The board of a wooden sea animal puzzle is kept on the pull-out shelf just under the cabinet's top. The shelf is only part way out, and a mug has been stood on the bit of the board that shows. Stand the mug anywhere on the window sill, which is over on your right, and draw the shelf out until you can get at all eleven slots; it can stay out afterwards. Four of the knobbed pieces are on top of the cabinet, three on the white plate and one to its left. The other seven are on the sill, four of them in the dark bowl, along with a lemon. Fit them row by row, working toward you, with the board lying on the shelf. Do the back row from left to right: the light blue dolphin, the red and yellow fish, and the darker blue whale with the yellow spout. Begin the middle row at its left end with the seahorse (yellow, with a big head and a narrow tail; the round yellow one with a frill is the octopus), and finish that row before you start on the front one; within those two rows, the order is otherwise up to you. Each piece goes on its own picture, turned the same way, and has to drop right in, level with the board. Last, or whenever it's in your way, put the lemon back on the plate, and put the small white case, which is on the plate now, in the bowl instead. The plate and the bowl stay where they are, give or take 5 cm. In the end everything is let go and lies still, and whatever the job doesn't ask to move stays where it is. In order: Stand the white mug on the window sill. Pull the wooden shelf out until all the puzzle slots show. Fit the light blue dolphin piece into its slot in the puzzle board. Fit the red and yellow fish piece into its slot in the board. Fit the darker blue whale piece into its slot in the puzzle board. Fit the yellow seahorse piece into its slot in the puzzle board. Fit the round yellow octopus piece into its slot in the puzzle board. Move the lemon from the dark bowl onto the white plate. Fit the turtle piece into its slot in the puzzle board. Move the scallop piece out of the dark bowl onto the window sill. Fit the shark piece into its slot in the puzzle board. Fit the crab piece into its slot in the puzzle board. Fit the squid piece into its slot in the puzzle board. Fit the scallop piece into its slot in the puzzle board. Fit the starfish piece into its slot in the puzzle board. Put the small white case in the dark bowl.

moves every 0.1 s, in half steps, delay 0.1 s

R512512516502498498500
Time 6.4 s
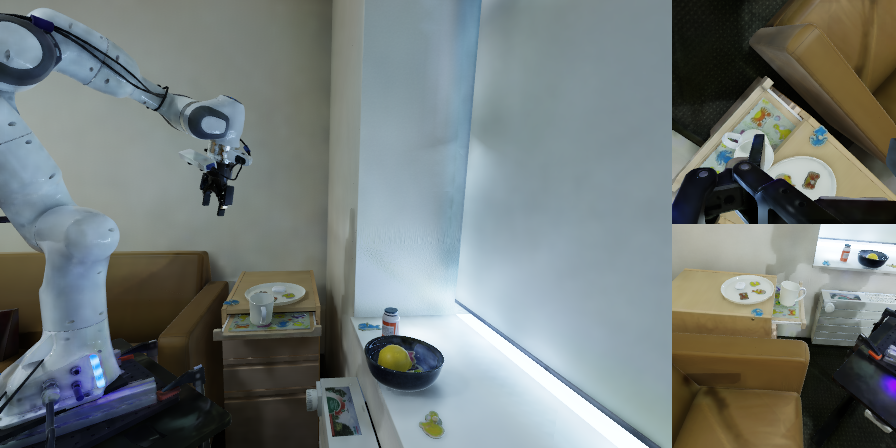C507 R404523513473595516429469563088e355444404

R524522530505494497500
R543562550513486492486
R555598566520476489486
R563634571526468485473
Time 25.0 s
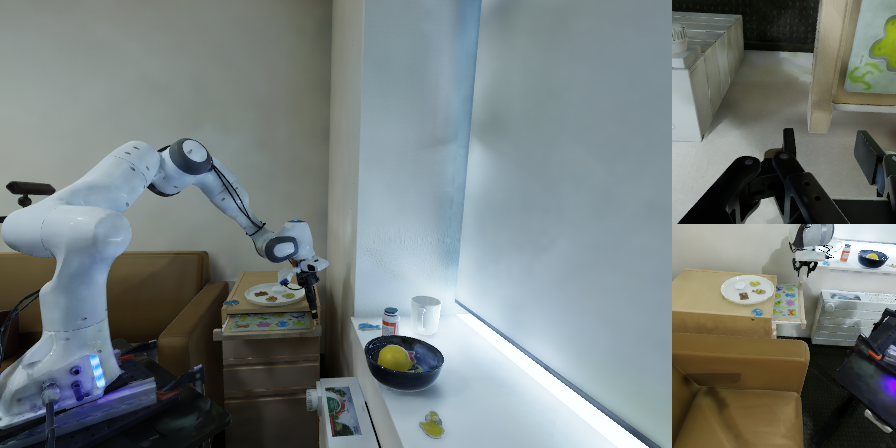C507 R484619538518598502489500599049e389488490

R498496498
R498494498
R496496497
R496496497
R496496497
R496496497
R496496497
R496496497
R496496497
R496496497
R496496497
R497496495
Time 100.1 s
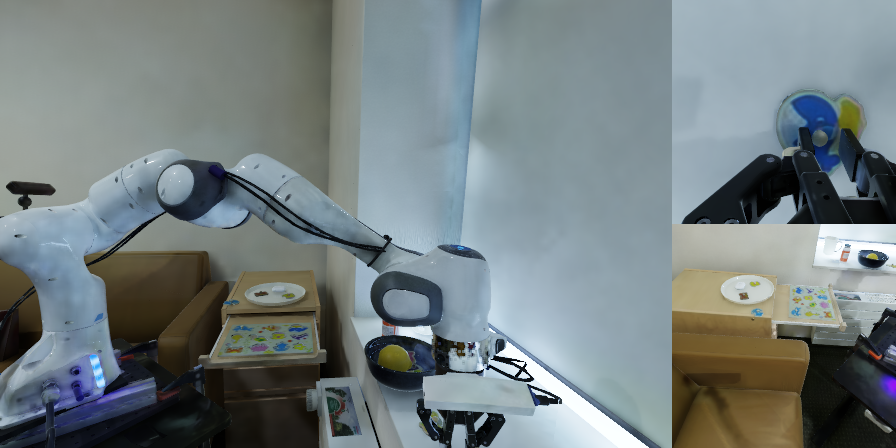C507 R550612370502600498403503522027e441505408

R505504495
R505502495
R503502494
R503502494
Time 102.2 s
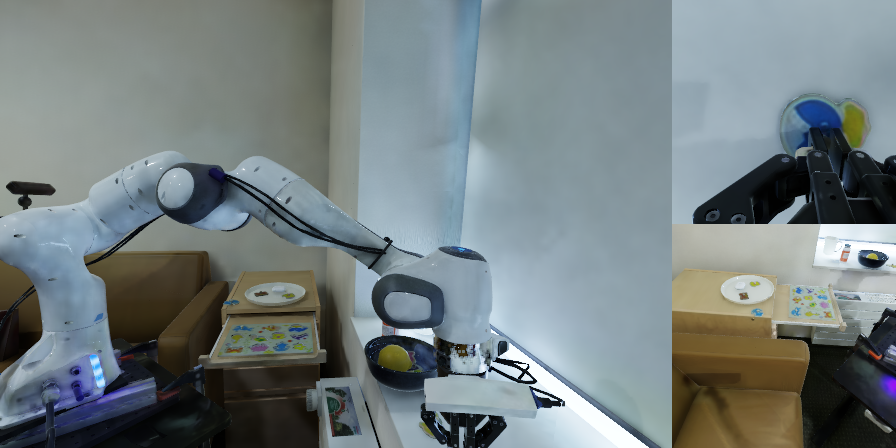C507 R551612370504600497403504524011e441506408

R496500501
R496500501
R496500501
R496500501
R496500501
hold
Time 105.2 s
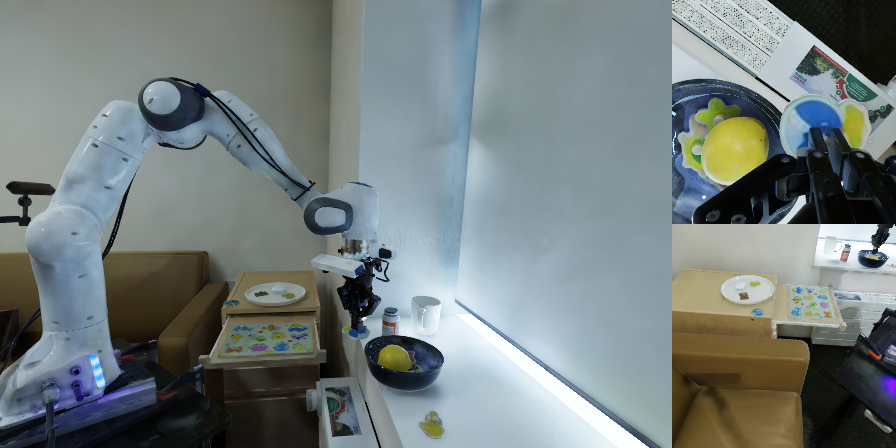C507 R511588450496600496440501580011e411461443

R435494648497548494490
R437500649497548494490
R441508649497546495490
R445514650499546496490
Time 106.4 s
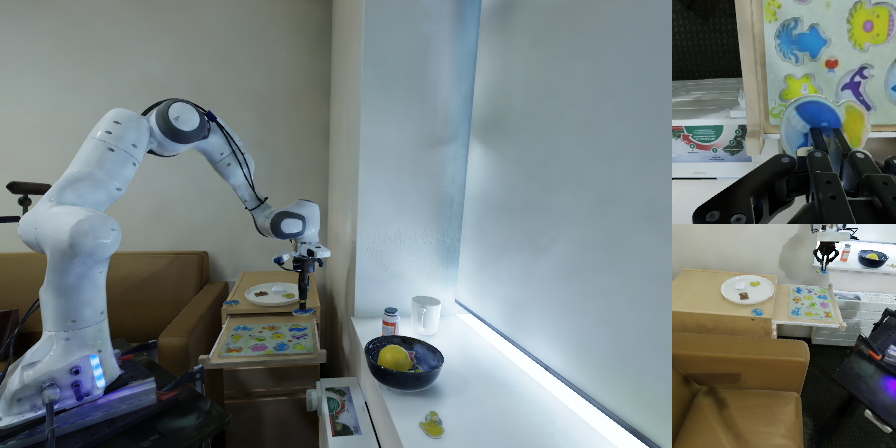C507 R473603515494600493500507600011e398466468

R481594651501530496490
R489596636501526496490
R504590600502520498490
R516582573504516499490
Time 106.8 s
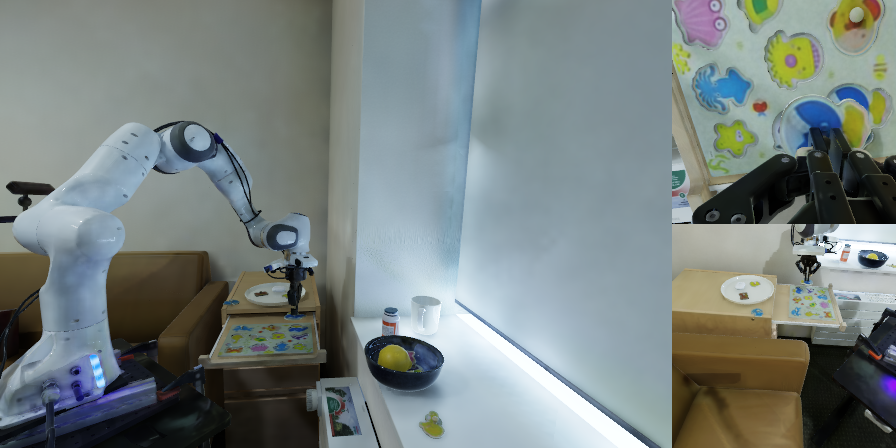C507 R465616533494600492515509599011e397477479

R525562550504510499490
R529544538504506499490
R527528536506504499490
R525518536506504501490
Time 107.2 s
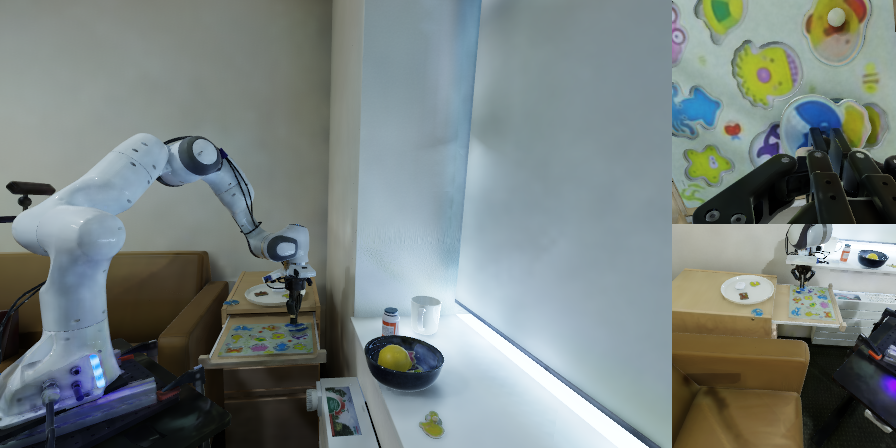C507 R465626537495599491519510598011e398485484

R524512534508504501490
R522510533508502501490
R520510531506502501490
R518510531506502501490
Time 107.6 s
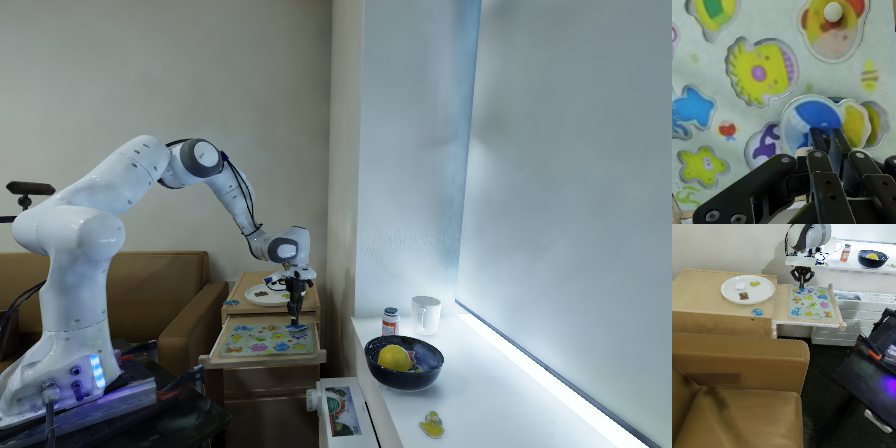C507 R465627537495599491519510598011e399486484

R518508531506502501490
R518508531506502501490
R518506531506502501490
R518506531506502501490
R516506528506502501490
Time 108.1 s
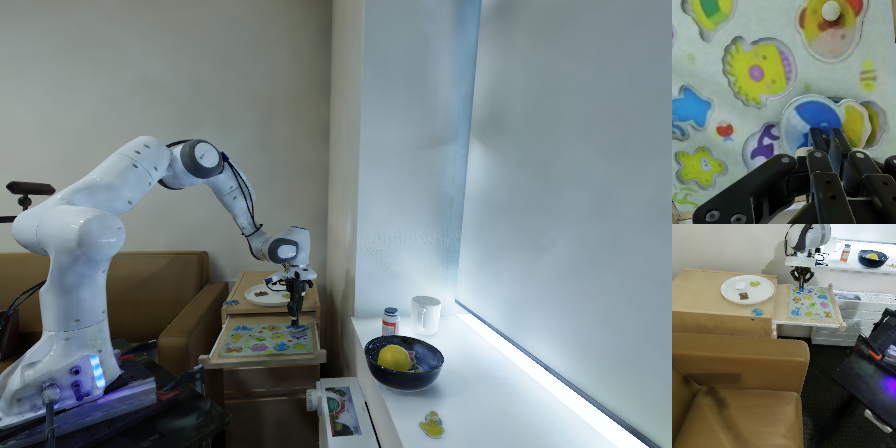C507 R466627538495600492520509598011e399487485

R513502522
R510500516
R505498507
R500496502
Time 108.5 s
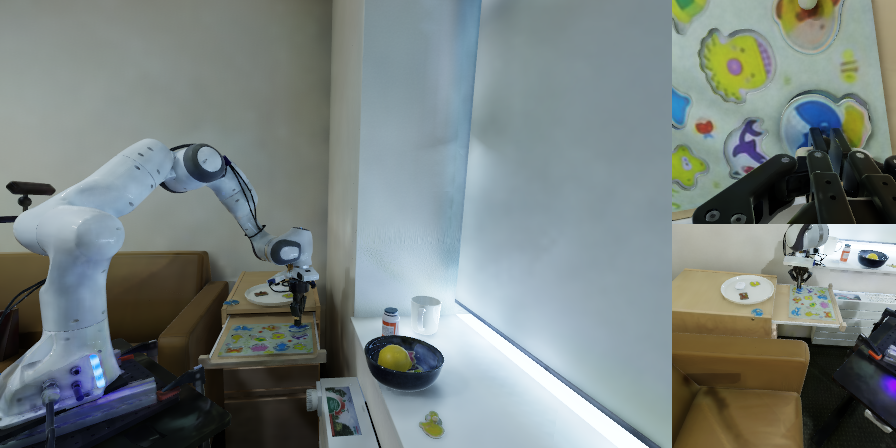C507 R468628541495600494521507598011e400489485

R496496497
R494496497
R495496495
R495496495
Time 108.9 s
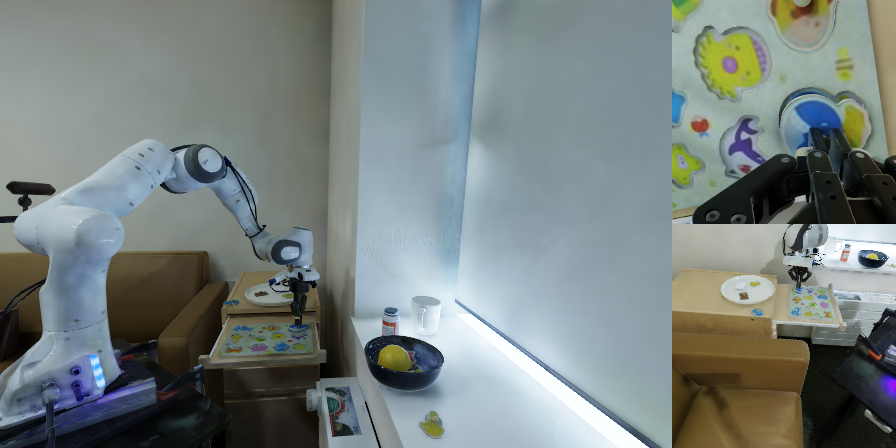C507 R468628541495600494521507598011e400489485

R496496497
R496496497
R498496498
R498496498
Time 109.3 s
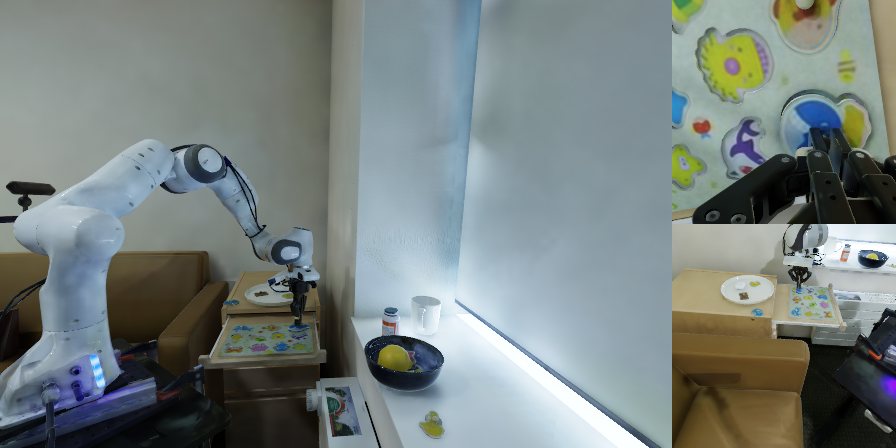C507 R468628541495600494521507598011e400489485

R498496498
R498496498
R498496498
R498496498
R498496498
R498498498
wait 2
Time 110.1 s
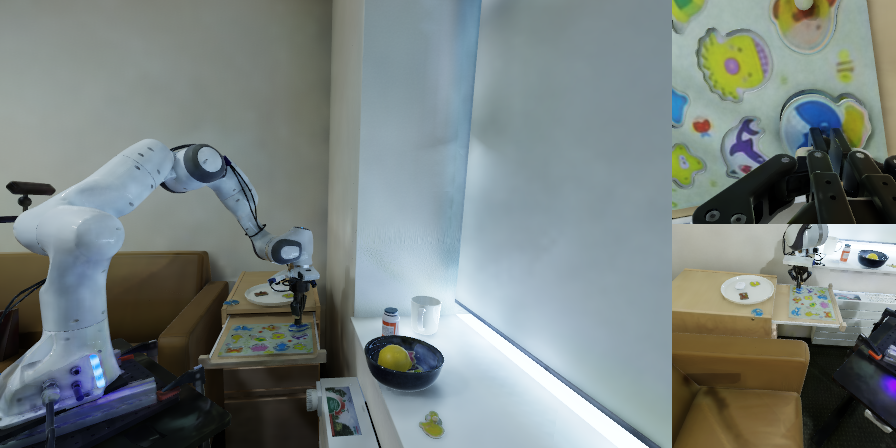C507 R468628541495600494520507598011e400489485

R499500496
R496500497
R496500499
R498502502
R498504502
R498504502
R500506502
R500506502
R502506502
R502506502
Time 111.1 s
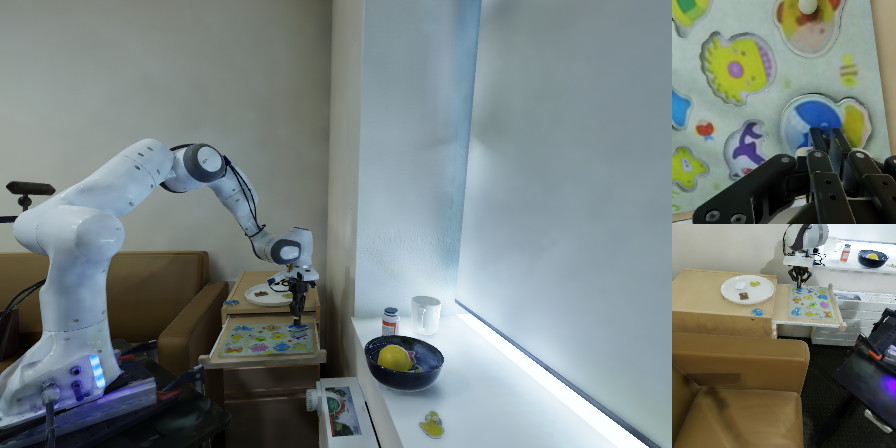C507 R467628541494600494520507598011e400489485

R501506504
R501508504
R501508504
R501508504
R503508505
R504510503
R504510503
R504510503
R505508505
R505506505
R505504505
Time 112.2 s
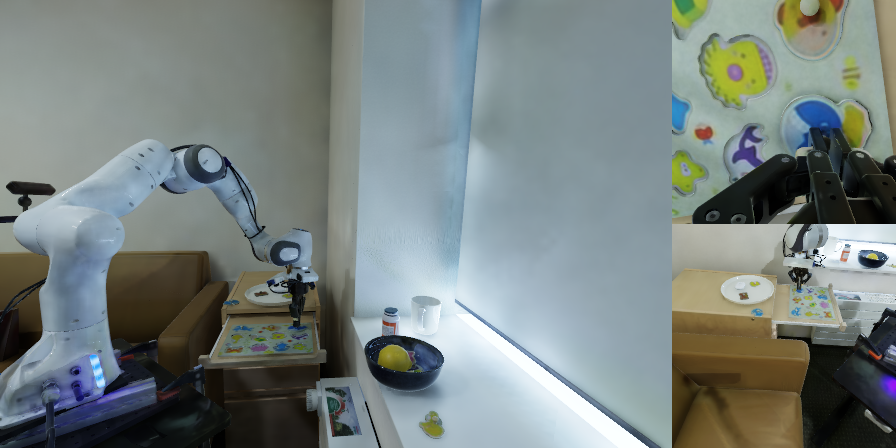C507 R467629541494600494520507598011e400489485

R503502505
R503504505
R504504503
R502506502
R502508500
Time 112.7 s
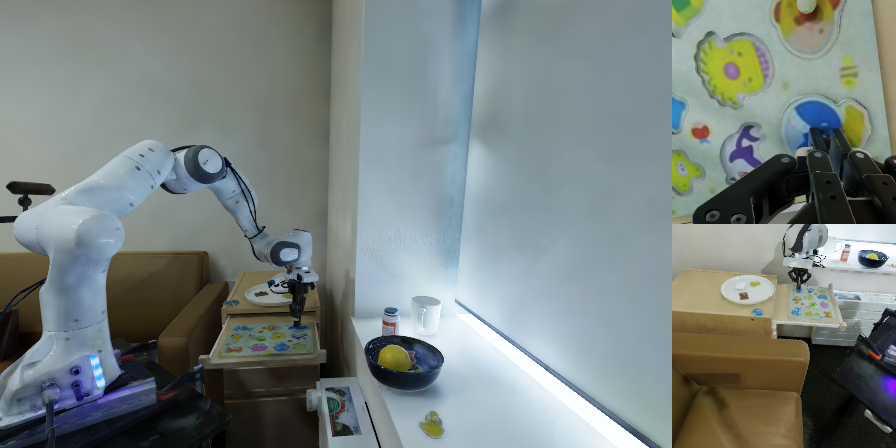C507 R467630541495600494520507598011e400490486

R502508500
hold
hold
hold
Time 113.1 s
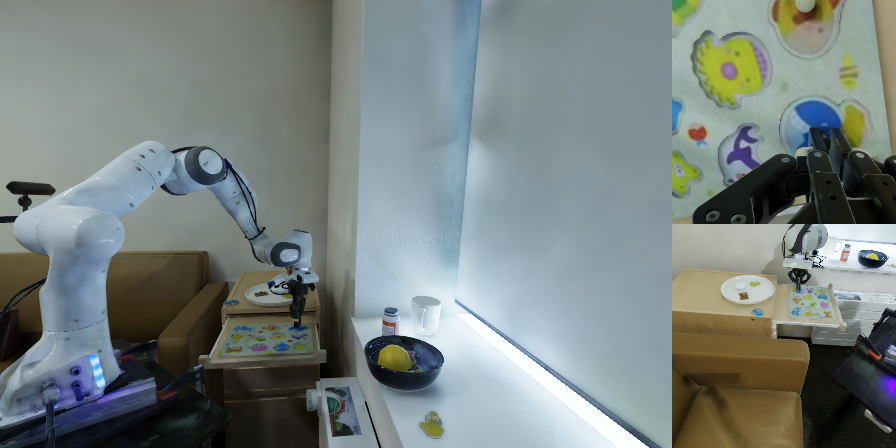C507 R467631541495600494520507598011e400491486

hold
R500502498500500500516
R500502498500500500516
R500502498500500500516
R500500500500500500508
